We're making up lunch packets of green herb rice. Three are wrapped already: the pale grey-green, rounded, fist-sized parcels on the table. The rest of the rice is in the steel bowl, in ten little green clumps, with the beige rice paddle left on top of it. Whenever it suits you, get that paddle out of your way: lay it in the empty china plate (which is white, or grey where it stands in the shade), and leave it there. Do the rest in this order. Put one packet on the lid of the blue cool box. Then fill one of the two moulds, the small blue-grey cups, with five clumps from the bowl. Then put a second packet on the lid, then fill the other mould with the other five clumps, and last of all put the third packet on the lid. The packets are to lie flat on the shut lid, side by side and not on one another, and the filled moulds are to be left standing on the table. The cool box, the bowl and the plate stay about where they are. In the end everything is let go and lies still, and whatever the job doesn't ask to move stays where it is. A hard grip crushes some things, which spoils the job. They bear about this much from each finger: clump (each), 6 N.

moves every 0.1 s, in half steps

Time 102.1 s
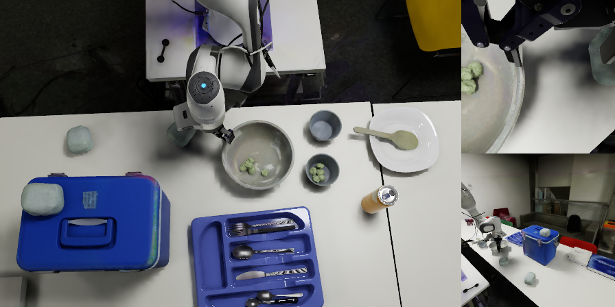C573 R478790351501600503585501447088e491637422

R427498510493504502500
R428496508493504502500
R424498510493504502500
R431496508493504502500
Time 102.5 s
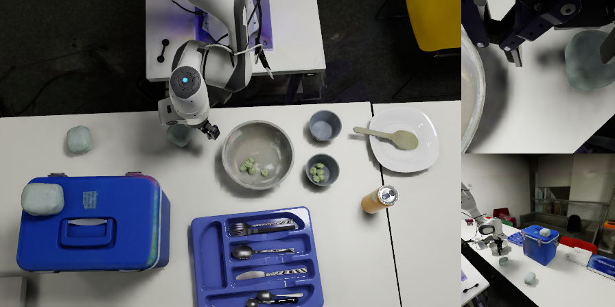C573 R470791354501600503584501445088e489637422

R438496506493504502500
R449496502493504502500
R456496500493502502500
R461496497493502502500
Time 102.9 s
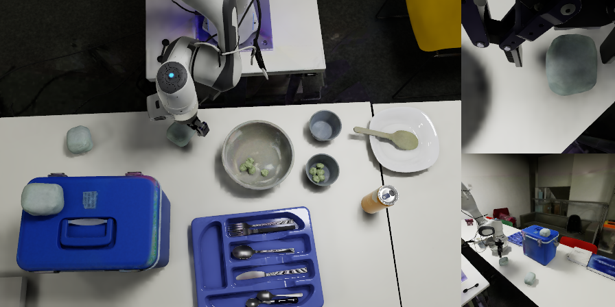C573 R462791357501600503583501444088e487637423

R465496495493502502500
R467496493495502503500
R469496493
R469498493
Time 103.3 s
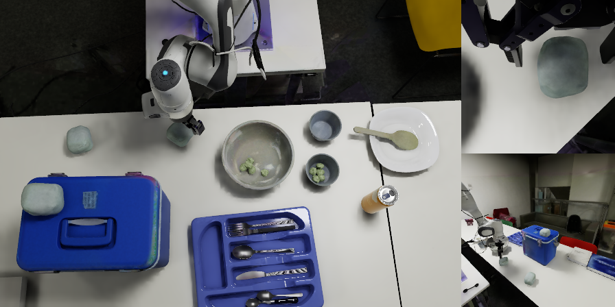C573 R459791358501600502582500443088e486637423

R469498493
R474498491
R478498489
R482498488
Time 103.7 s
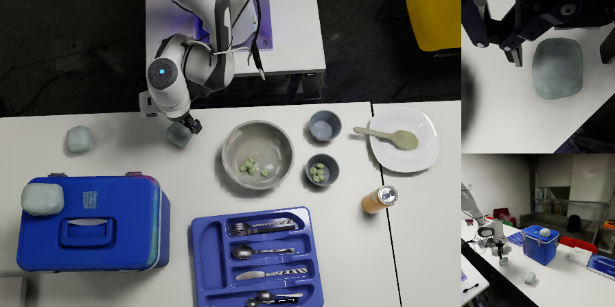C573 R457791359501600502582500442088e486637423

R483498486
R486498489
R491500492
R494502495
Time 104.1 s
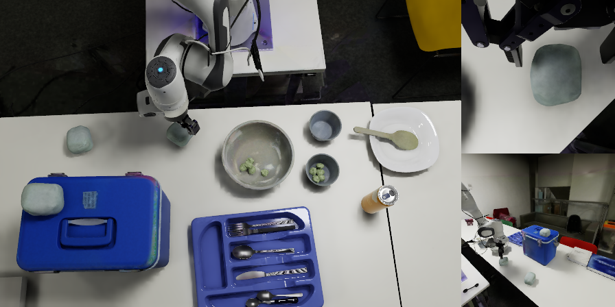C573 R456791358500600500582500442088e486637423

R498502496
R500502497
R500502497
hold
hold
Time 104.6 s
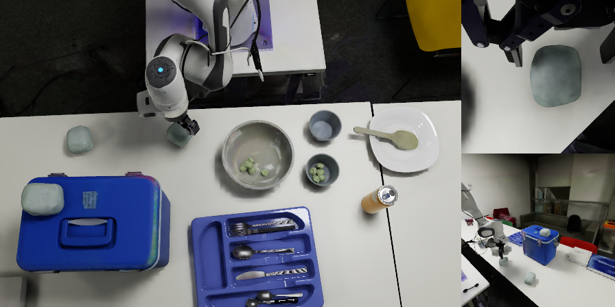C573 R455791357500600500582500443088e486637423

hold
hold
hold
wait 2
R502530501500498500500
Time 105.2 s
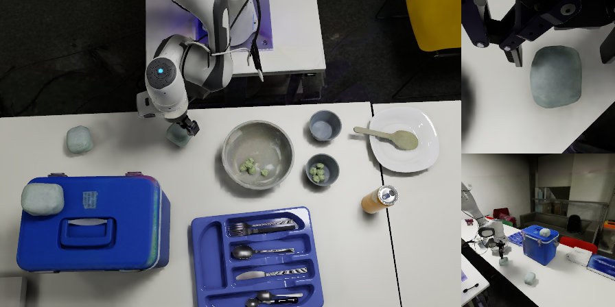C573 R455791357499600500582501443088e485637422

R500560500500494500500
R500560500501494498500
R502578501
R501588498
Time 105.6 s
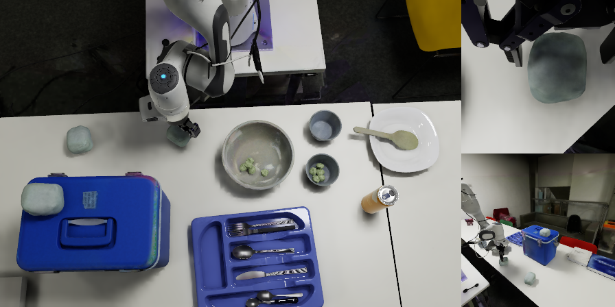C573 R455799358499600501584501445088e484641414

R501570496
R497550497
R495526496
R497512495
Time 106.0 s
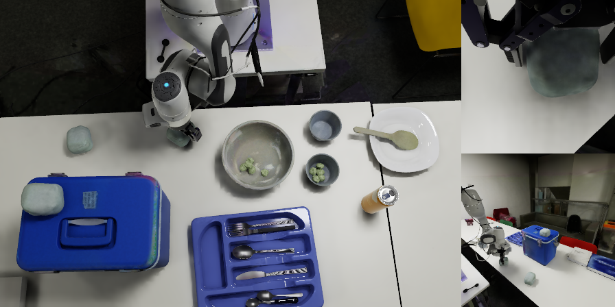C573 R455807358499600502584502446088e483645406

R498508496
R500504497497500497460
R500502500497500497460
R500500500497500497460
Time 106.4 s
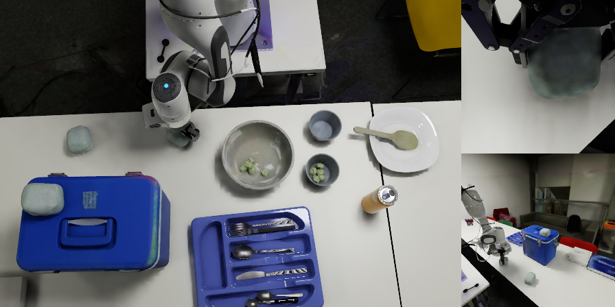C573 R455807357499600501584502446071e482645405

R500500500497500497460
R502504501497500497460
R502504501497500497460
R502488504498500499460
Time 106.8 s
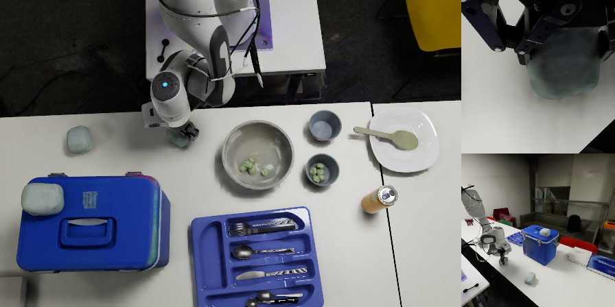C573 R455807357499600501584501446067e482645406

R504472508
R504430508
R505390509
R508364506
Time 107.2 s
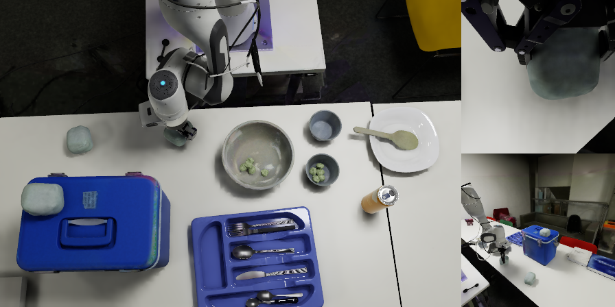C573 R453801356498600501585502447067e483642411

R513352506
R518386512
R519426518
R518462522
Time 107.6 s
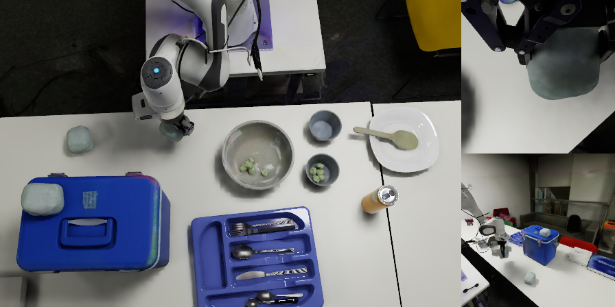C573 R453786354499600499585500447067e486636425

R517484524
R515492520
R512490517
R510488510
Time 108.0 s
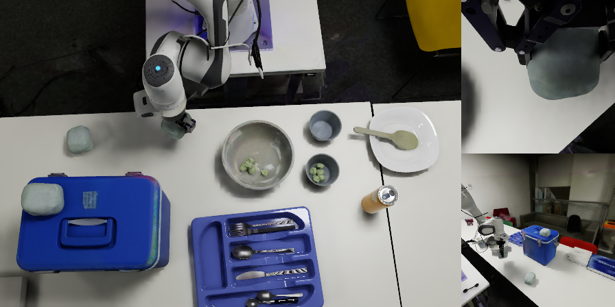C573 R455786356499600500584501446066e486636427

R506488508
R503490503
R500494503
hold
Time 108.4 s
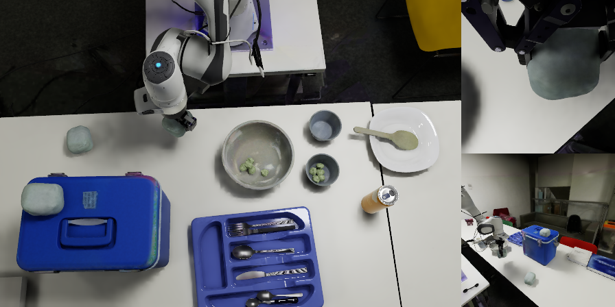C573 R455784357500600500584500446066e487635430

hold
R498504499
R500504497
R500504497
R500504497
R500504497
R498504499
R498504499
R486476489500508500490
R473448480500518500490
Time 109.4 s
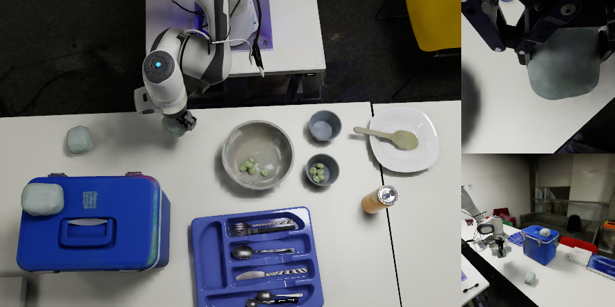C573 R455784357500600500583500444066e487635431

R451406465500530500490
R436372455498538499490
R425352446498542499490
R422348444497544500490
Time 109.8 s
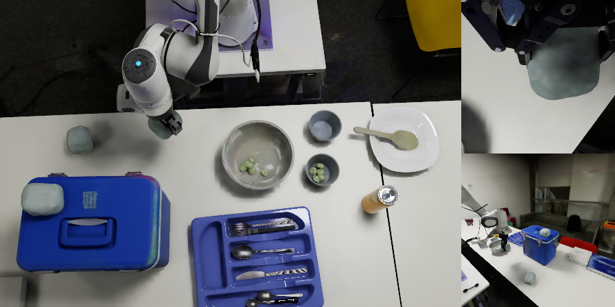C573 R447768350500600500572500430066e487634436

R423352436499546502490
R425362430500546500490
R426372420502546501490
R425380412503546500490
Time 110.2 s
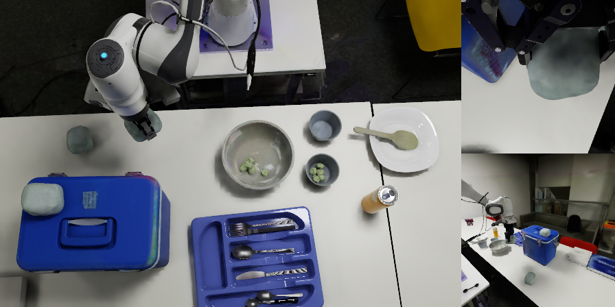C573 R437746341499600499554499416066e487634439

R425394396503546500490
R423406382503546497490
R435430381503542497490
R442452385502536494490
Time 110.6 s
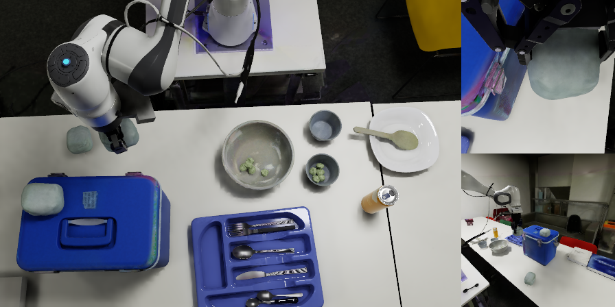C573 R427730327498600499534500406066e485635430

R451466390502532494490
R463480413502524494490
R465482411502524494490
R464480408501524493490
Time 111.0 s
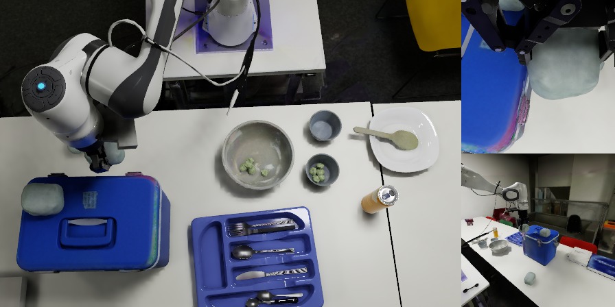C573 R422726317497600500523501403066e482638420

R462478399499528494490
R467484411499522494490
R466492407499520494490
R464498403499520494490
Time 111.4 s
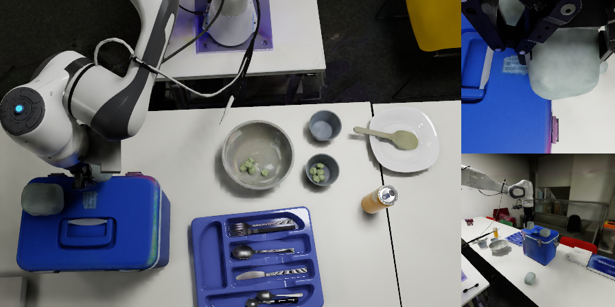C573 R417722306497600501510501400066e479644409

R464500403498518493490
R466528407498512493490
R467554411498506493490
R478580432499504494490
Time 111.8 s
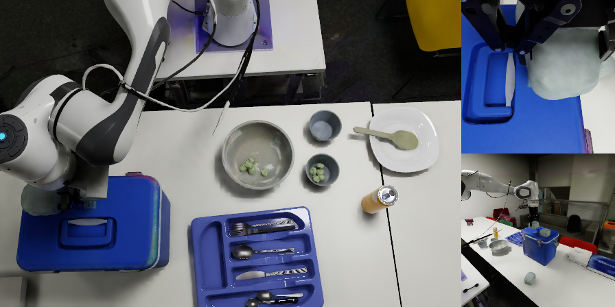C573 R413722297497600500503501400066e476651399

R488596451499502494490
R495574465498500493490
R497546472495500493490
R499520476492500494490
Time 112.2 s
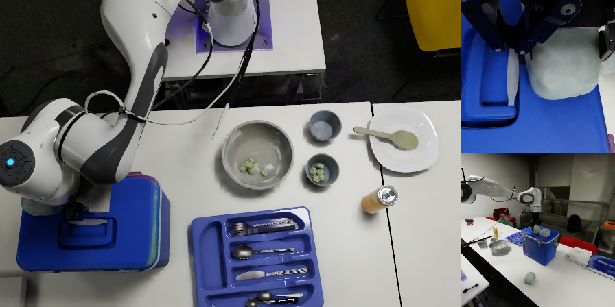C573 R411734293498600504503504400066e474656394

R501506477492500494490
R501504477492500494490
R502508478492500494490
R501512483494500495522
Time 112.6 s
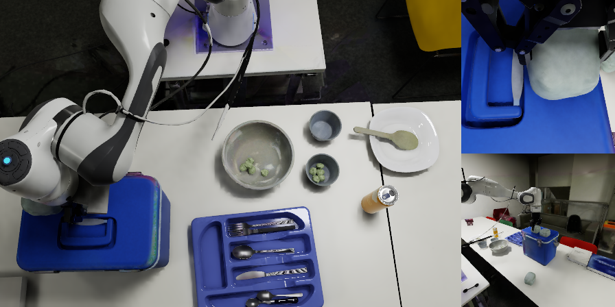C573 R411733292499600502502502400066e474657394

R500514487495498496522
R499512492498498499522
R499506494500496500515
R501502498500496500506
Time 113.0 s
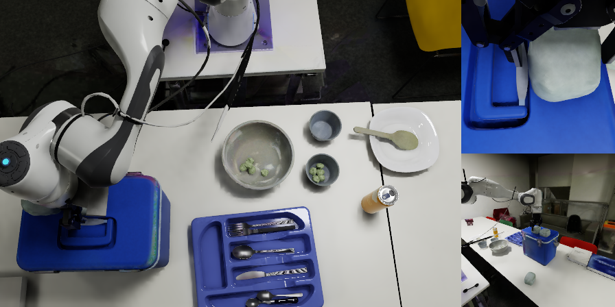C573 R411735290500600500501500400088e473657393

hold
R502486504
R504470508
R502436510
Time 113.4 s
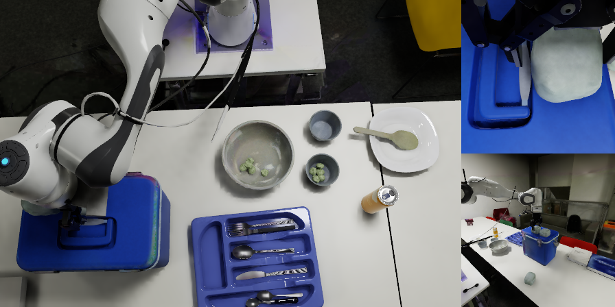C573 R411734290500600499502499400088e473658393

R505406512
R505390512
R504386511
R502420510
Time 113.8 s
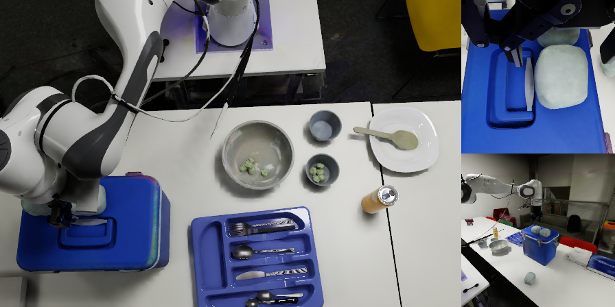C573 R411719289500600498503498400088e472657394

R502456510
R502488510
R502502510
R501506508
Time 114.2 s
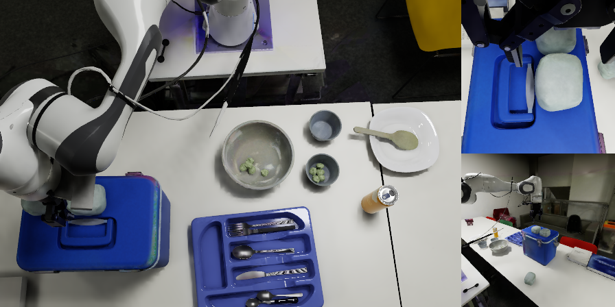C573 R411715290500600498503498400088e472657394

R502504510
R502500507
R501498506
R500498503
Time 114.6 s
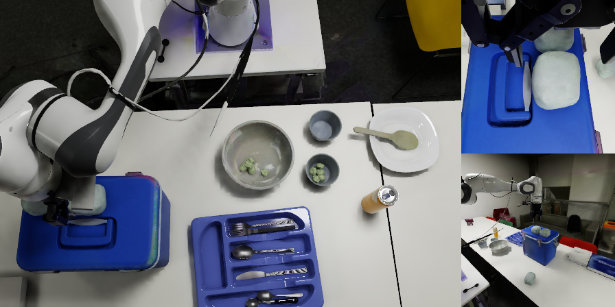C573 R411715290501600500503500400088e472658393

hold
hold
hold
hold
R521508515499490502460
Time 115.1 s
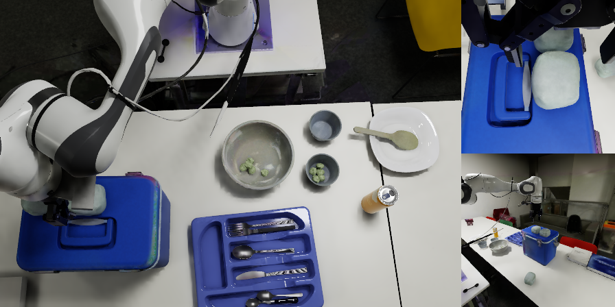C573 R411715290501600500503500400088e472658393

R547518528497480503460
R571528540497470503460
R589530553496464505470
R597530562495462503480
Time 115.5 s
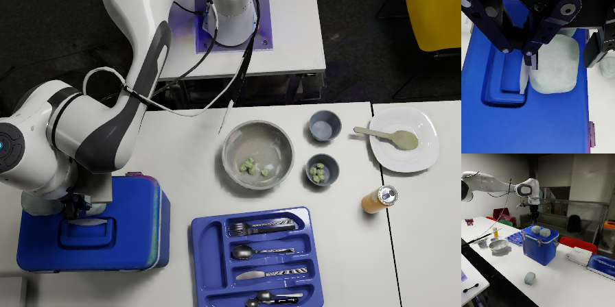C573 R418719292500600500516500401051e476653398

R600532567493462505489
R601534573493460505500
R598536573493460505500
R599540571493460505500
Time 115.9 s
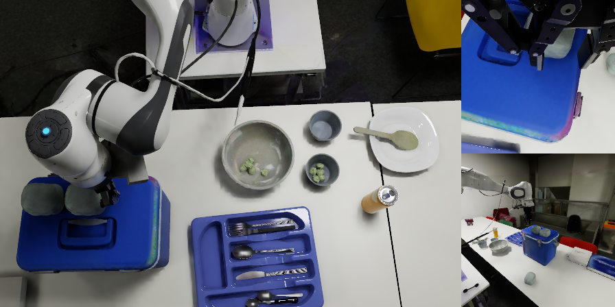C573 R431724298499600499533499406045e482644407

R598542570492460504500
R593542566492460504500
R593544564492460504500
R591544562492460506500
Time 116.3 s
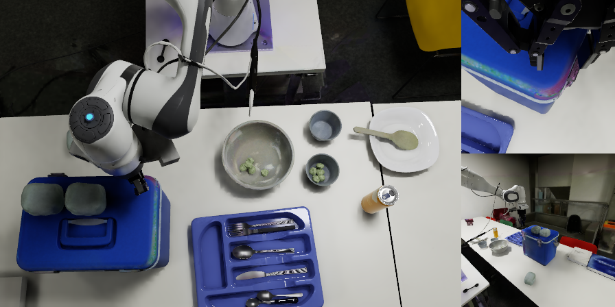C573 R443730304499600497550498413045e486640416

R591542559492462506500
R591544559492460506500
R591544557491460505500
R586544556491460505500
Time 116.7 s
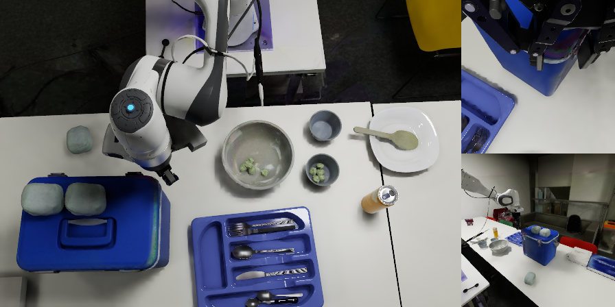C573 R456737309498600495564497424045e488637423

R585546554491460505500
R586548553491460505500
R584546552491460505500
R586548550491460505500
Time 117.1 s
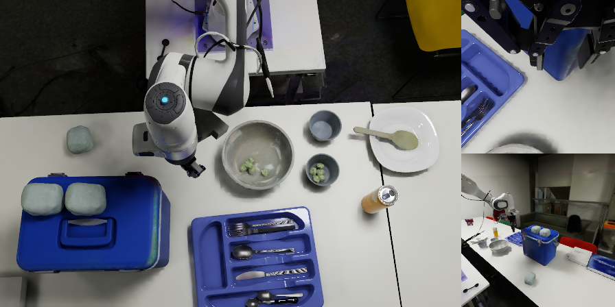C573 R468744313498600493577496437045e490635427

R584548549491460505500
R581548546491462505500
R581548546491460505500
R580550545491460505500
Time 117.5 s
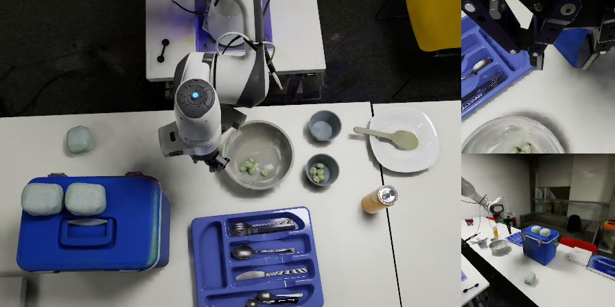C573 R479753317499600490587496452045e492635429

R578548544491460505500
R579550542491460505500
R579550539489460504500
R578550538489460504500
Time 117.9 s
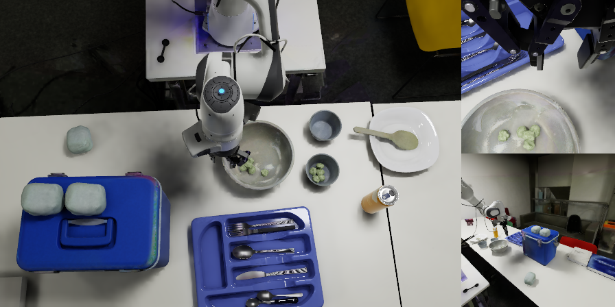C573 R491761321499599488595497469045e494635429

R576554537491460505500
R576556534492460504500
R574558530492462504500
R575562526492462504500
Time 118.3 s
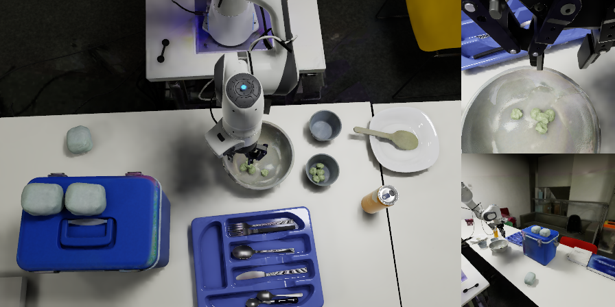C573 R501767324500599486599497484045e496635427

R573562524492462504500
R566556524492464504500
R552544519493470502500
R542536519493474502500
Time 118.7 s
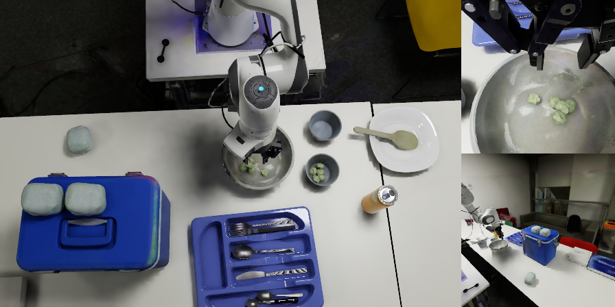C573 R512777326502599484600498502045e498637422

R534528515493478502500
R528524516493480502500
R526520516493484502500
R523516516494486501500
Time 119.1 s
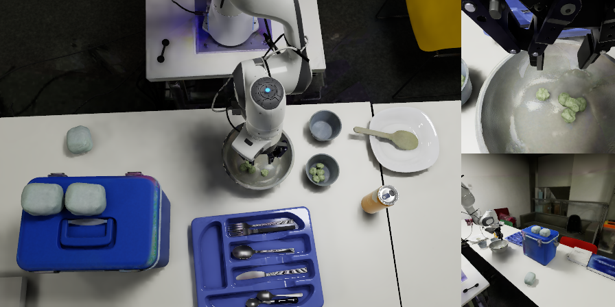C573 R516780326502599484600499509045e499638418

R521514515494486501500
R520512514494488501500
R519512515494488501500
R519512515494488501500
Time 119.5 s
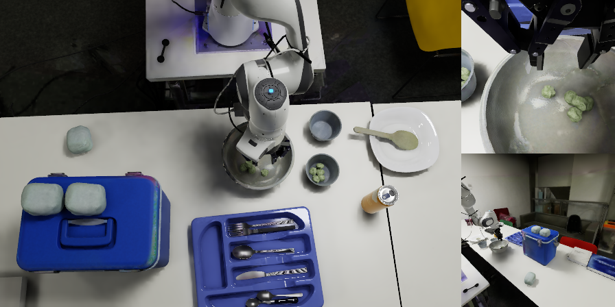C573 R518783327503599484599499513045e500639417

R514508514494490501500
R510504513496492502500
R507500514496494502500
R505498512494494501500
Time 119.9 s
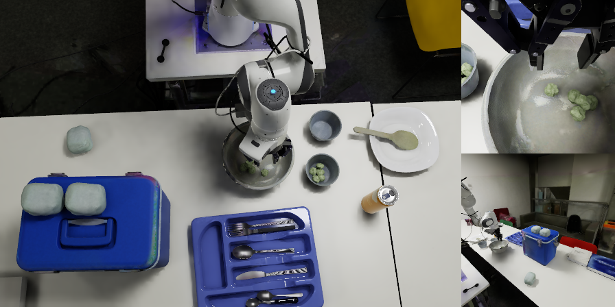C573 R519784327503599484599500515045e500639416

R504496511494496501500
R504496511494496501500
R503498513
R500496510
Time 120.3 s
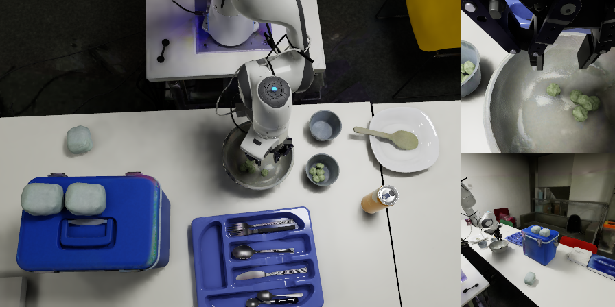C573 R520784328503598482598500518045e500639416

R496494507
R496492505
R497492503
R499492502
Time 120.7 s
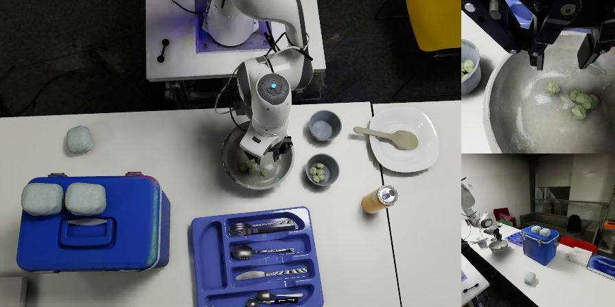C573 R520784328503598481598500518045e500639417

R500496500
hold
hold
hold
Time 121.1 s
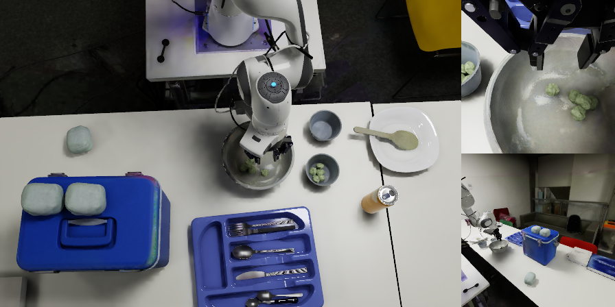C573 R520783328503598481599500517045e500639417

hold
hold
R504528493503490500489
R504552485503478500489
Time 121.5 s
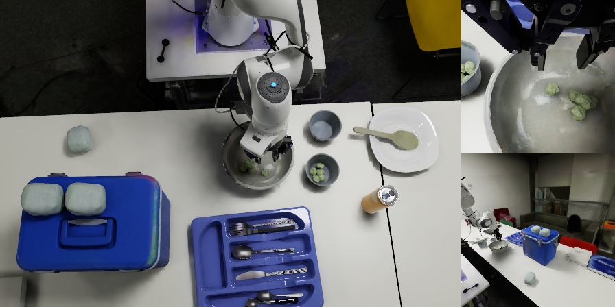C573 R520784329503598481598500518038e500639416

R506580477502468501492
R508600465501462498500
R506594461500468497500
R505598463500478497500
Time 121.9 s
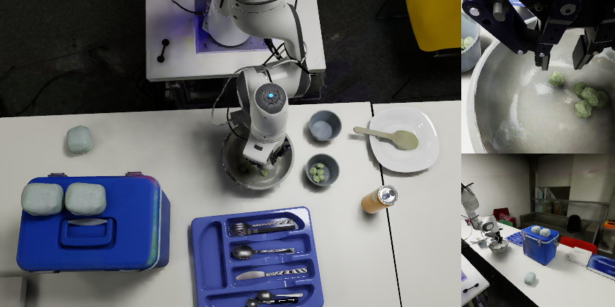C573 R520794328505598483595501532034e501644407

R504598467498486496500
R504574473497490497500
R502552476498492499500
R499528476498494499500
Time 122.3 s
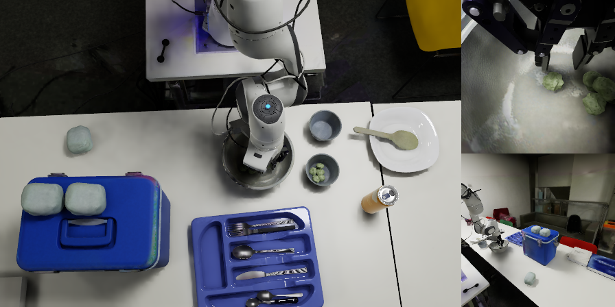C573 R521804326506598484594500535034e501650398

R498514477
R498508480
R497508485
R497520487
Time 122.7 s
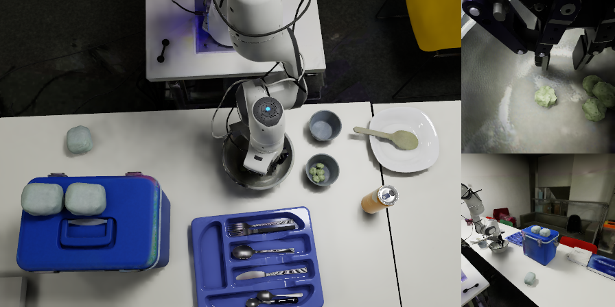C573 R521804325506598483593500536034e501650397

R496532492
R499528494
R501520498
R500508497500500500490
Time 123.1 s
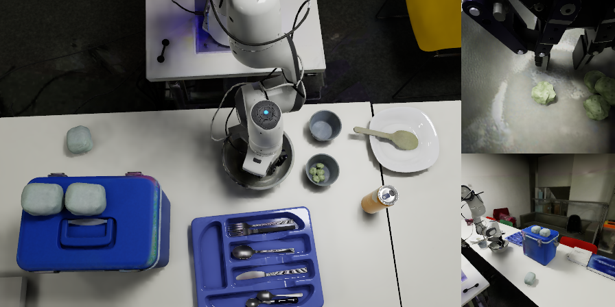C573 R521808324507598483593500537032e501653394

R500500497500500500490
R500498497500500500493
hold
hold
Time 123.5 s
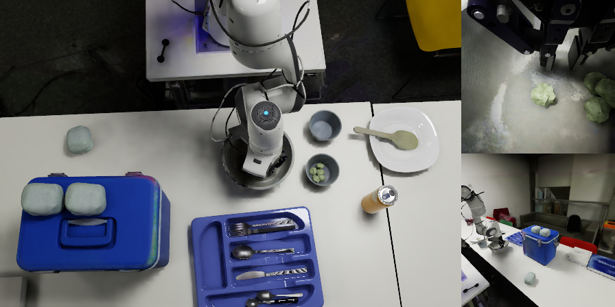C573 R521808324507598483593500537023e501653394

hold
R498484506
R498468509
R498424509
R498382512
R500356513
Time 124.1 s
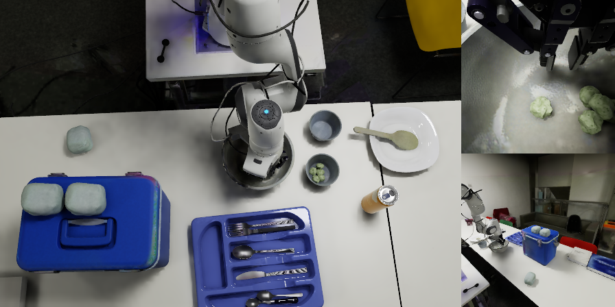C573 R521800321507598482593500537023e500650399

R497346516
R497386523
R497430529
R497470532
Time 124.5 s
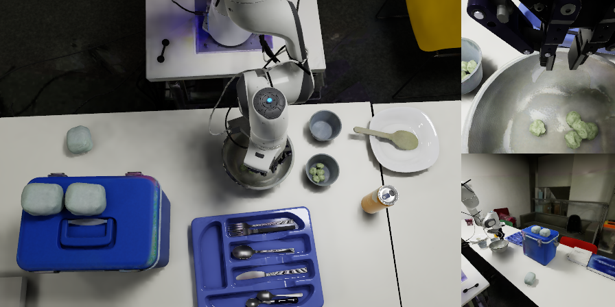C573 R521784321507598481593501538023e498641411

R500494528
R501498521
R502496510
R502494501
